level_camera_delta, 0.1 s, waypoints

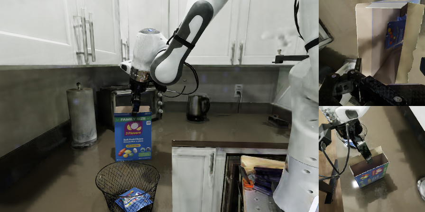R -116 196 779, -22 88 42, 13 45 -88, 88. Camera 447, 0 23 97, 100 0 0

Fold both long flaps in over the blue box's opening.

R496508516501501501499
